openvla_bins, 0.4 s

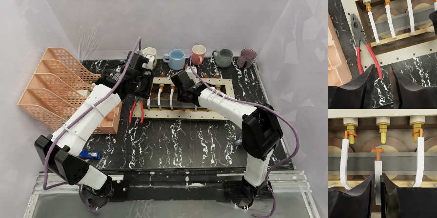R 98 -62 881, 3 -22 97, 100 7 -1, 10. L -77 -71 739, 21 -15 97, 95 25 -17, 22. Camera 847, -2 -51 -86

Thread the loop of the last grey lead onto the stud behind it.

131 126 133 87 129 132 0 128 128 128 128 128 128 65
